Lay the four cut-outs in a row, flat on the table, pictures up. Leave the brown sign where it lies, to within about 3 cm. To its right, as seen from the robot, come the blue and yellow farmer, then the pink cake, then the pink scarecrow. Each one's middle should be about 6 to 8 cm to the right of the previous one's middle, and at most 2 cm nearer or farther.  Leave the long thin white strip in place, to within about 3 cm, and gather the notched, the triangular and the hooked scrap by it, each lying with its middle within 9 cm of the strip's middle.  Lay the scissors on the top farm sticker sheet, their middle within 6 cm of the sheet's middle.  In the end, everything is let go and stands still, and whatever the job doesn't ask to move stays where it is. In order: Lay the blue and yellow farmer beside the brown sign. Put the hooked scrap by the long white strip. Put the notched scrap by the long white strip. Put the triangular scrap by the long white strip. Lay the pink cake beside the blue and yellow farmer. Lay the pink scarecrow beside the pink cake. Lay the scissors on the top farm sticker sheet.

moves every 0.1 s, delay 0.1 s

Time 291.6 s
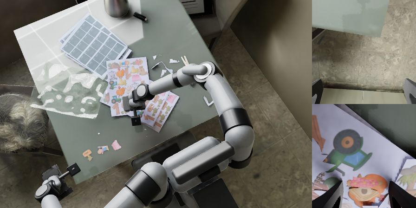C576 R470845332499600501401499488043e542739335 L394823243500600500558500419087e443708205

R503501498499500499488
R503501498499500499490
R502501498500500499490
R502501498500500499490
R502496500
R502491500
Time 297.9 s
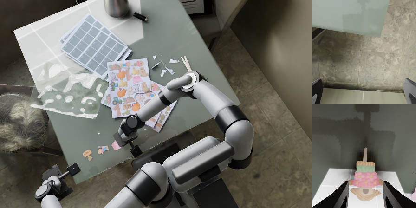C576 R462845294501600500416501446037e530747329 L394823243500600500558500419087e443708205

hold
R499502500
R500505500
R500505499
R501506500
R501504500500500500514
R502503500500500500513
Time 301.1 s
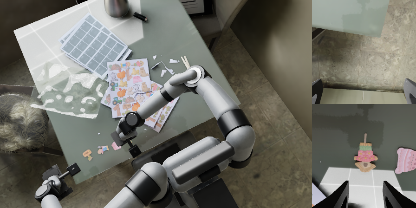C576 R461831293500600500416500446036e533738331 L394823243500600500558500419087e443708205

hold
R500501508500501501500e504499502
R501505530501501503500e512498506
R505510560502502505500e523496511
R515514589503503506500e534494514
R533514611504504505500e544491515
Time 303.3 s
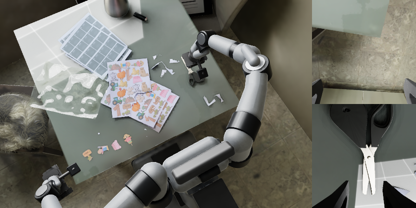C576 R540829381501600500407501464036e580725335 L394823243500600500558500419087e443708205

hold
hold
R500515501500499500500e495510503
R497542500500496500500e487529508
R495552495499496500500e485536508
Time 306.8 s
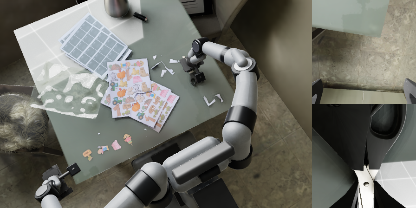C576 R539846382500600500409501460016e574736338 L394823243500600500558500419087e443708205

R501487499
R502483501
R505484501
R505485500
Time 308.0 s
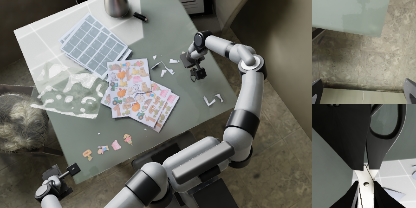C576 R538833382499600500408499460016e578728336 L394823243500600500558500419087e443708205

R504501498
R504501498
R503500499
hold
hold
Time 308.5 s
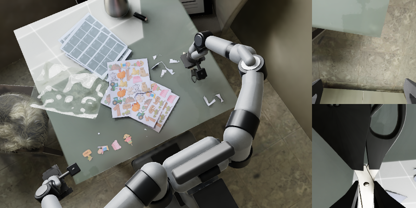C576 R539833381500600500409500460016e577728336 L394823243500600500558500419087e443708205

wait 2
R493500501501501500490e497500501
R473502506504503502490e489503503
R444503512507506506490e477507505
R417503511508510508490e463511506
R403501506508514508490e455513504
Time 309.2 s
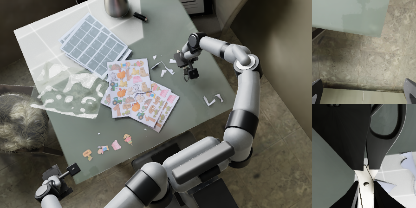C576 R526834384497600506406499467016e572729337 L394823243500600500558500419087e443708205

R396498498506517507490e449513501
R397497485502520506490e445514497
R405497472498522503490e445513492
R417497461494522500490e447511488
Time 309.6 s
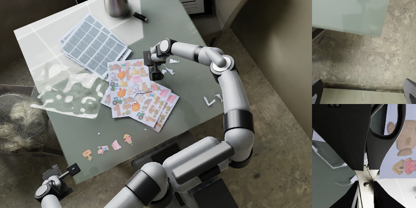C576 R484833383494599515400494498016e550734337 L394823243500600500558500419087e443708205

R430496454491520499490e452508486
R446496452490517498490e461506485
R461497459491513497490e471505487
R477498473494508498490e481504491
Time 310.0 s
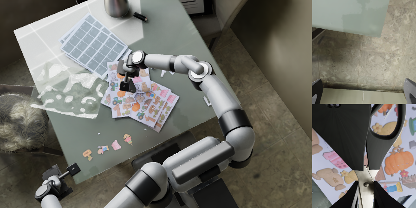C576 R463831368499600504402498521016e536736333 L394823243500600500558500419087e443708205

R490500490497504499490e492502496
hold
R500502503
hold
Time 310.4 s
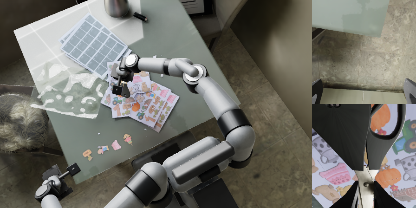C576 R459830363501600500403501525016e531737331 L394823243500600500558500419087e443708205

hold
hold
hold
hold
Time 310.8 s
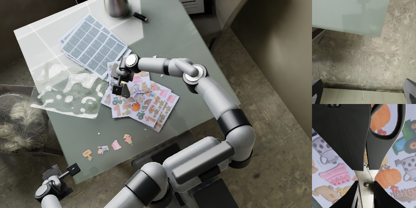C576 R459831363501600500403501526016e531737331 L394823243500600500558500419087e443708205

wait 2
R499505500
R499511499
R499516497
R498514497
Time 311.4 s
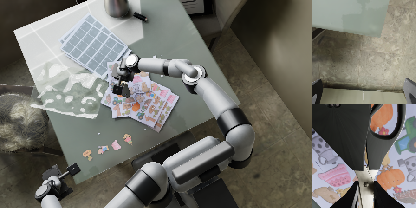C576 R459834364502600501404501527016e531739331 L394823243500600500558500419087e443708205

R497513496
R497513497
R497515497
R497513496
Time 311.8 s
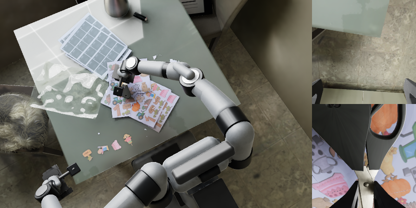C576 R459839364502600501404501527016e529743330 L394823243500600500558500419087e443708205

R497509495
R497506496
R497504498
R498504498
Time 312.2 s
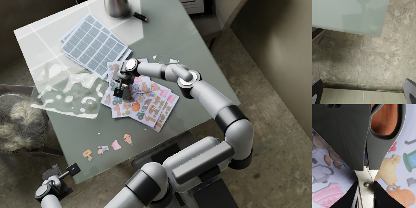C576 R459843364502600501404501527016e527745329 L394823243500600500558500419087e443708205

R498502497500499501514
R498501497500499501513
R499500499500499501511
hold
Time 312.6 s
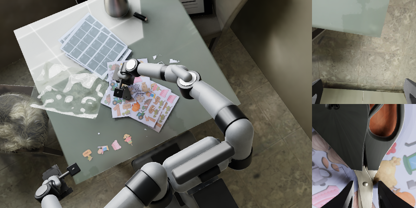C576 R459844364501600501404501527026e527746328 L394823243500600500558500419087e443708205

hold
R499500498
hold
R501495500
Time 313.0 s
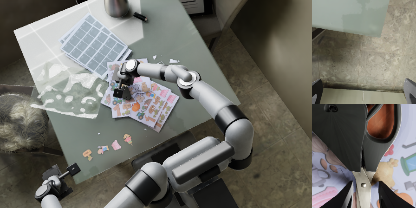C576 R458843363500600501404500527027e527745329 L394823243500600500558500419087e443708205

R500488500
R500484502
R501486504
R504488504501501499540
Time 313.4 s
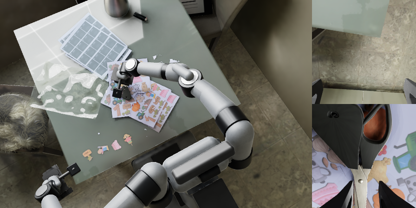C576 R457840362499600500403499526027e528743329 L394823243500600500558500419087e443708205

R504487503500501499540
R503484503500501499540
R503483503501500499528
R503488503501500498516
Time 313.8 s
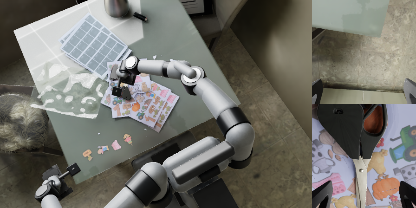C576 R457834362498600500403499526077e530740331 L394823243500600500558500419087e443708205

R503489503500501498506
R502487502
R502484503
R502483503
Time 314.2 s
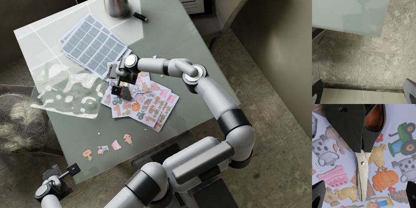C576 R458830363500600500403500526087e531737331 L394823243500600500558500419087e443708205

R502488502
R502494503
R502498502
R502499501
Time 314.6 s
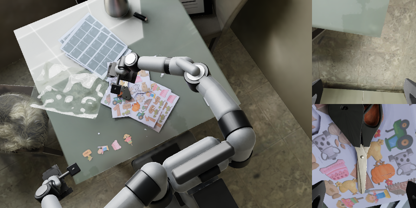C576 R458826363499600500403499526087e532734331 L394823243500600500558500419087e443708205

R502499501
R502498501
R501498501
hold
hold
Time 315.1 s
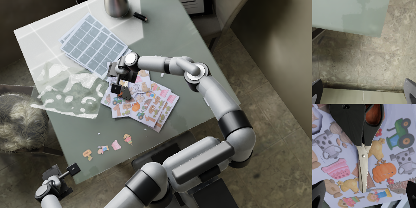C576 R458826363500600500404500526087e532734332 L394823243500600500558500419087e443708205

hold
hold
hold
hold
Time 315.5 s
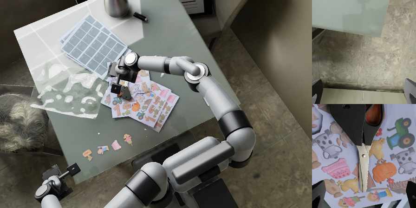C576 R458826363500600500404500526087e532734332 L394823243500600500558500419087e443708205

hold
hold
hold
hold
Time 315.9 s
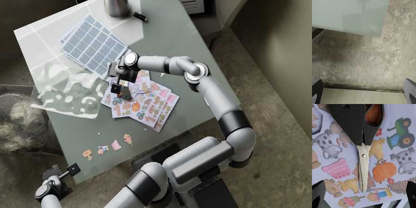C576 R458826363500600500404500526087e532734332 L394823243500600500558500419087e443708205

hold
hold
hold
hold
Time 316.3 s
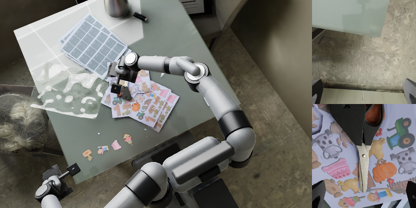C576 R458826363500600500404500526087e532734332 L394823243500600500558500419087e443708205

done
